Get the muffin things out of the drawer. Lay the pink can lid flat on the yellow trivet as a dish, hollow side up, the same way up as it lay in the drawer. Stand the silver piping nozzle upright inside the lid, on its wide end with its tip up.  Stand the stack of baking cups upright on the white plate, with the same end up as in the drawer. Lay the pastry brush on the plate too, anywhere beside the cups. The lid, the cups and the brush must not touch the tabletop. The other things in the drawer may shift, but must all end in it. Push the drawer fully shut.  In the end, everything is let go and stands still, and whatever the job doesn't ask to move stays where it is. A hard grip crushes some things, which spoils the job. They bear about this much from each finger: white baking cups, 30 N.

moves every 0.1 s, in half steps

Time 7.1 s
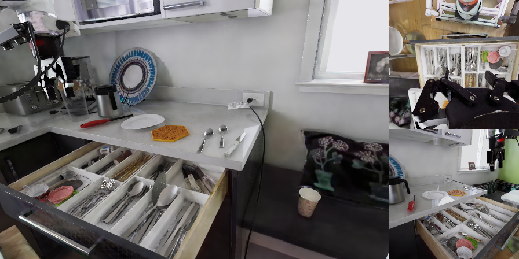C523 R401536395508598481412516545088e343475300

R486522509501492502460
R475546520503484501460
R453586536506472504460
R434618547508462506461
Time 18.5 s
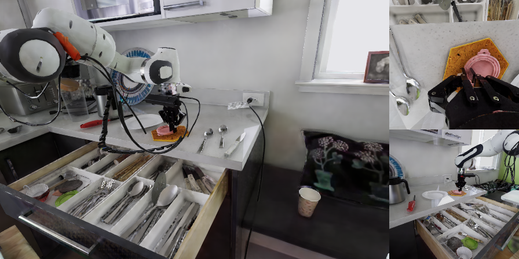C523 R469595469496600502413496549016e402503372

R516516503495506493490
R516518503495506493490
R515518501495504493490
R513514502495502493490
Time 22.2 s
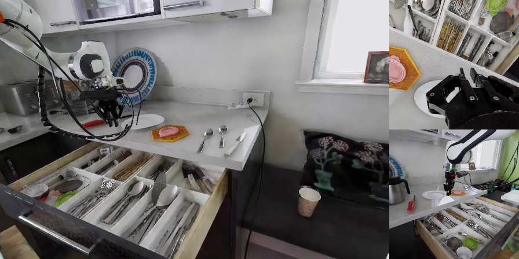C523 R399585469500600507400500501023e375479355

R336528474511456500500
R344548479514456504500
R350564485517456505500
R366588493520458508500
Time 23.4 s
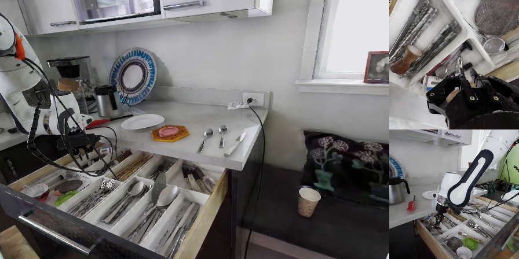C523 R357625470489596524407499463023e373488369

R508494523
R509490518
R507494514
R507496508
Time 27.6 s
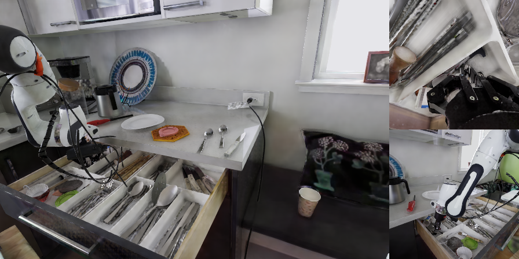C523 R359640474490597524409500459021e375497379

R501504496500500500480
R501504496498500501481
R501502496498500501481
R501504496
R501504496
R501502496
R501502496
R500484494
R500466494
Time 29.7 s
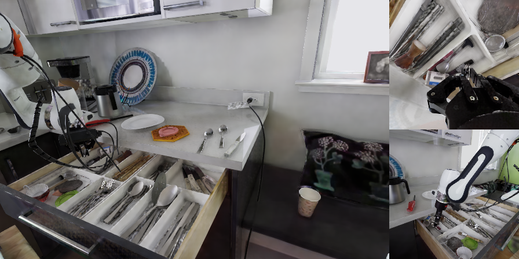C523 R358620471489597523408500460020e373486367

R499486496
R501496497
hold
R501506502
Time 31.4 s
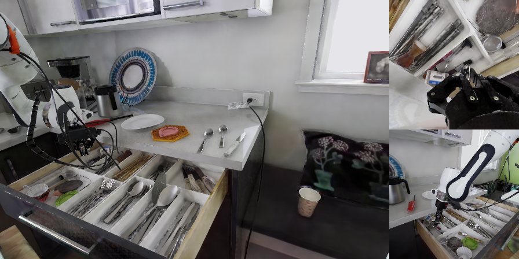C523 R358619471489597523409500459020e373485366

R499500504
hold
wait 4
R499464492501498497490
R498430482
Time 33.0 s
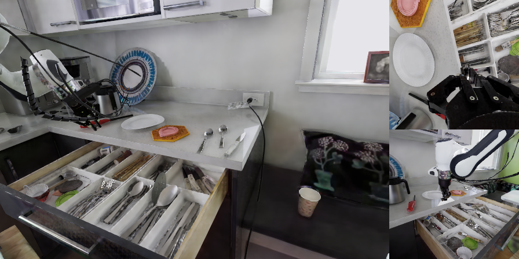C523 R387585468537592513442534426020e367476350

R689438500460454419490
R690450509457456422490
R690462515455460422490
R690470519456462424490
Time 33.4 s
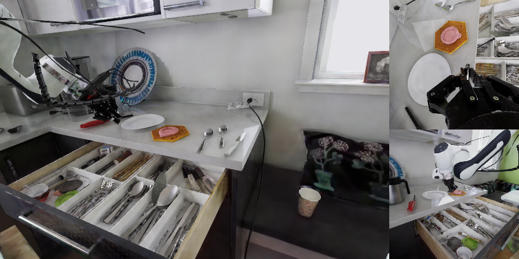C523 R414578468567573510476534409020e369478354

R691478523455464427490
R689484524455466427490
R688488526455468429490
R687492529455468429490
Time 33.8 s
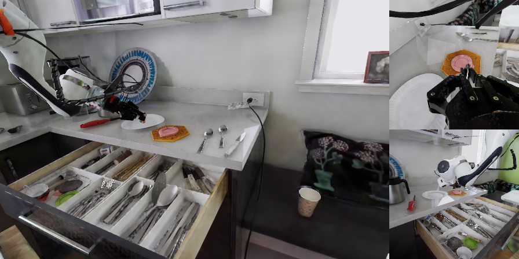C523 R442577471587548512504516401020e375483362

R670516529461474439490
R654540528469480449490
R605556522482488466490
R564562518490494478490
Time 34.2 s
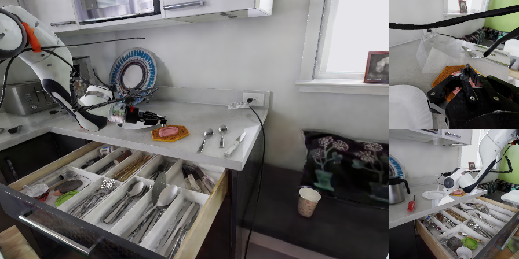C523 R462585473594531516517498402020e381491371

R531546515497498486490
R515528514503500490490
R512504510507502491490
R509498507508502493490
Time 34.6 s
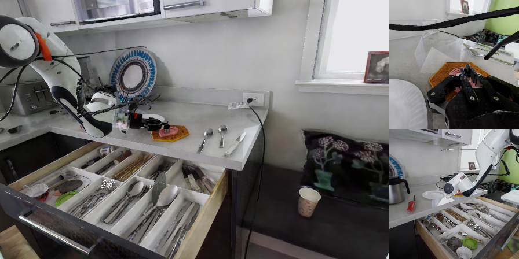C523 R464591474595529515518494402020e383495375

R510498505506502494490
R510498503506502494490
R510498503507502495490
R508498504507500495490
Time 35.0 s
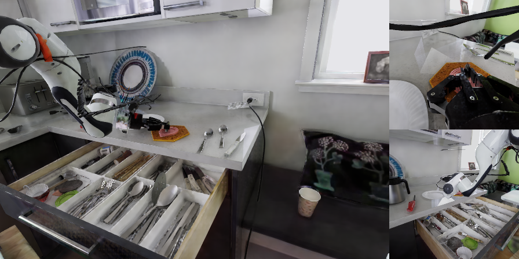C523 R464591475595528515517495402020e383495375

R507498502505500496490
R506498500
R506498500
R504498499
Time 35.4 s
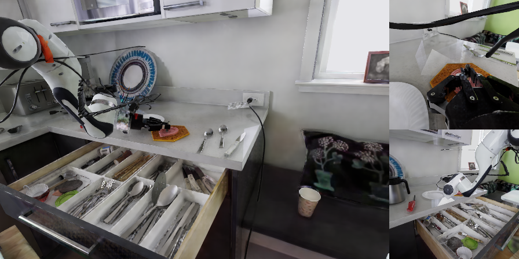C523 R464591475595526516517497402020e383496376

hold
hold
hold
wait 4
R497498499500500500523
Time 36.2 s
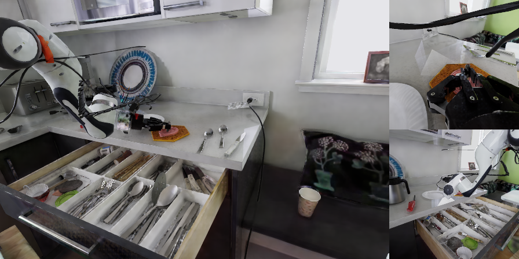C523 R465591475595526516517497402020e383496376

R497498499500500500523
R497498499500500500523
R497498499500500500513
hold
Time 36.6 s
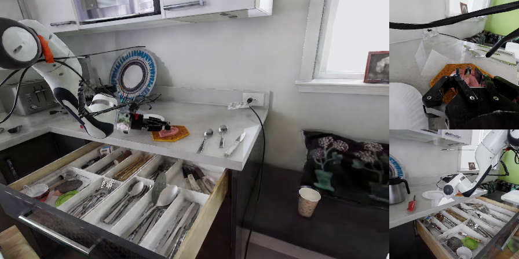C523 R465591475595526516517497402043e383496376

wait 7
R483472495
R467446491
R436422474512512510500
R407410453523522522500
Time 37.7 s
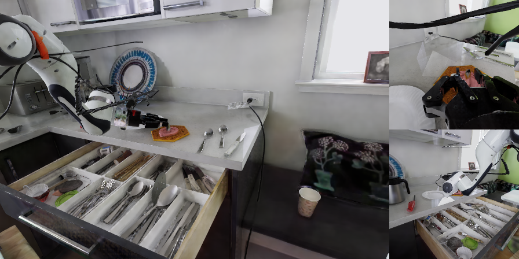C523 R461585475595527515515501401042e381493373

R381428428541538538477
R365450408559550551477
R357480390568560559480
R354498382572568564490
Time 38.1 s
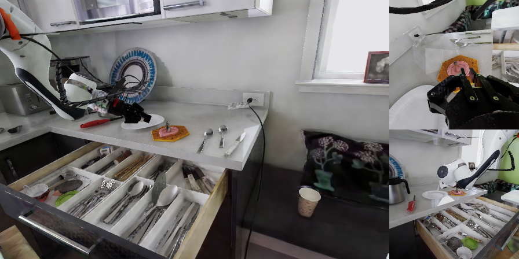C523 R442578465588548502486530406019e374483362

R351516379570572564500
R348526382568576565500
R349540386565576564500
R350548390561576563500
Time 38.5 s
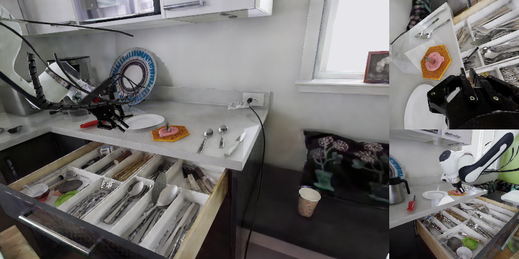C523 R419583449566575492440545434019e368476349

R355558392555574559500
R359564395548574557500
R362572399543572555500
R363576402538572554500
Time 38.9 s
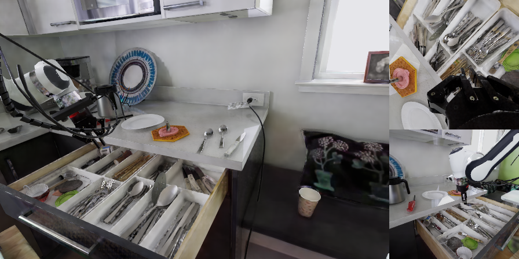C523 R397595434537592490410533473019e364473338

R370584408533570552500
R374590413531568551500
R389604427526558544500
R403614437522550537500
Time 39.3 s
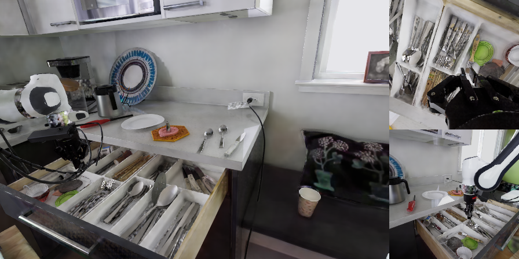C523 R379610421509599495401509509019e362471333

R437604459517534524500
R463592479512522515500
R483560500507512508500
R492532513506506504500
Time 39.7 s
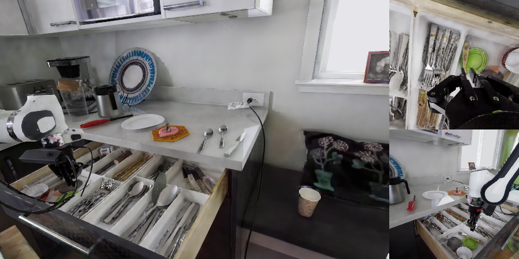C523 R373623414501600498402501520019e363472337

R497512520505502502500
R499500522
R499496522
R499496522
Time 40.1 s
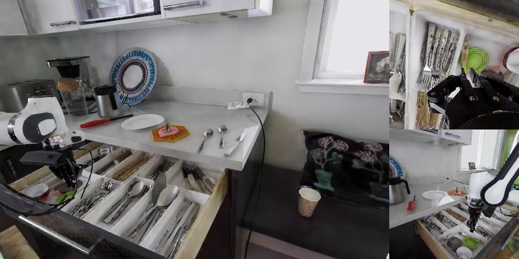C523 R373624415501600499402501521019e364473339

R500496517
R498498513
R499500509
R498502505
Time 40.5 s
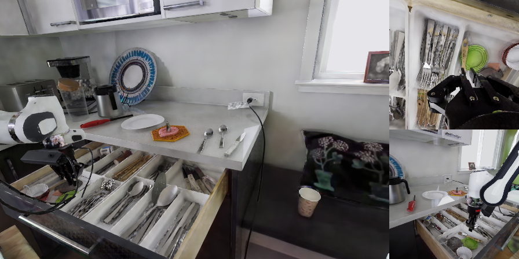C523 R373624417500600500402500522019e364473339

R499502503
hold
hold
hold
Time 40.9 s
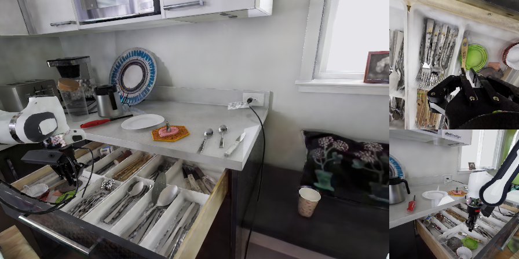C523 R373624417500600500402500522019e364473340

hold
hold
hold
hold
hold
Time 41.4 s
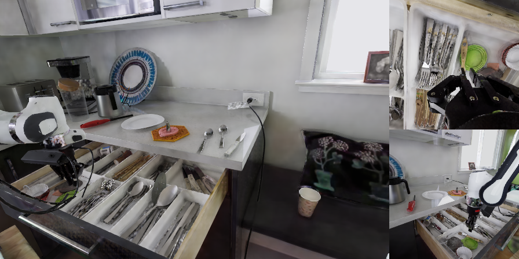C523 R372624417500600500402500521019e364473340

R501522497
R501544497
R501560496
R502570493
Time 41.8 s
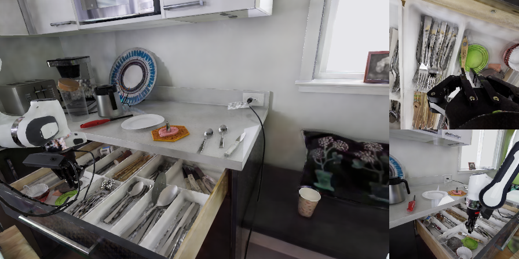C523 R372628417499600501402499520019e366474344

R502562493497502499500
R503552497
R506542500
R508536504
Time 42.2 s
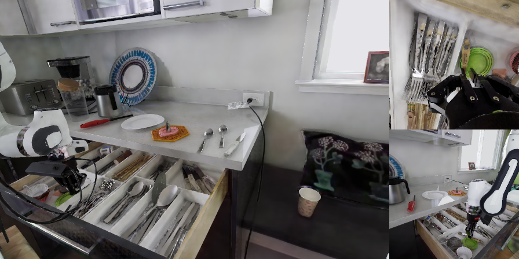C523 R371636416499600500402499520019e369477351

R508526504
R507516502
R504510501
R504504501
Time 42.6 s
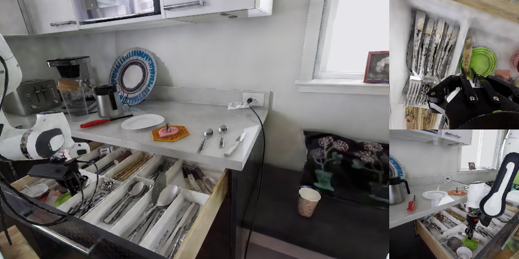C523 R372638417498600500402498520019e370478354

R504502501
R504502501
hold
hold
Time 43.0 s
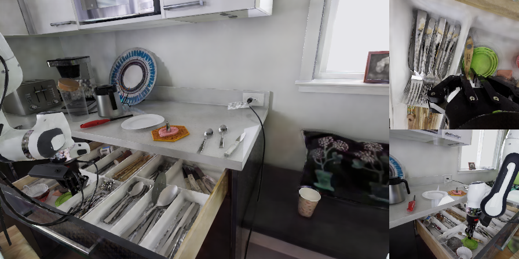C523 R373638417500600500402500521019e370478354

hold
hold
hold
hold
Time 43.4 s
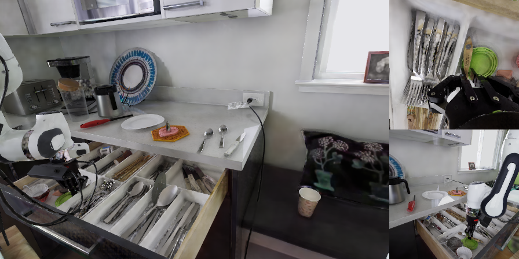C523 R372638417500600500402500522019e370479355

hold
R500500500500500500481
R500500500500500500481
R500500500500500500484
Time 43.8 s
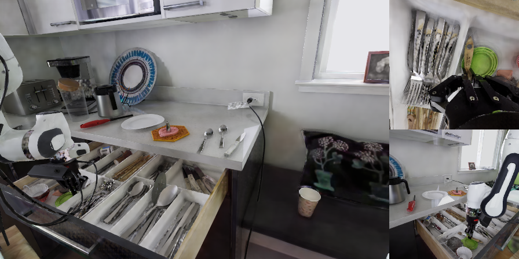C523 R372638417500600500402500522012e370479355

R500500500500500500489
R500500500500500500489
R500500500500500500489
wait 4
R492464496
R487428494
R482394492
R484370485
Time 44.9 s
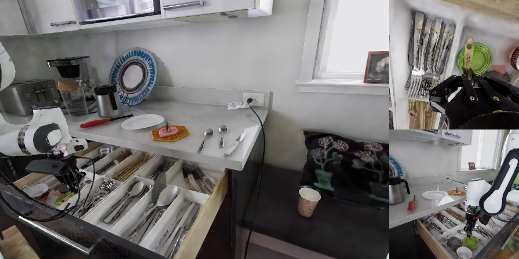C523 R370632419500600500403500523012e367476350

R493394479
R497426473
R497462469
R497486467
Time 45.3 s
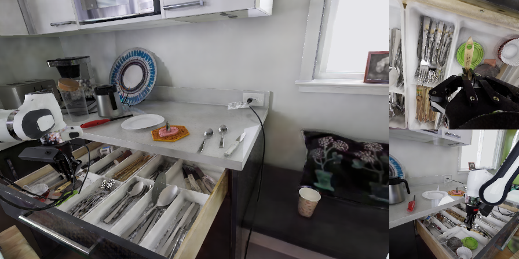C523 R370621419501600502403501523012e363472338

R496494470495496504490
R495494474495496504490
R497492480
R500490487
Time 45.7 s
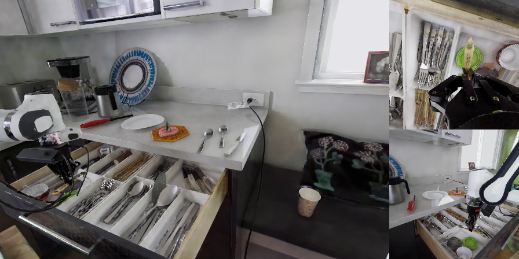C523 R369622416500600500402500522012e362472337

R502492493
R501494497
hold
hold
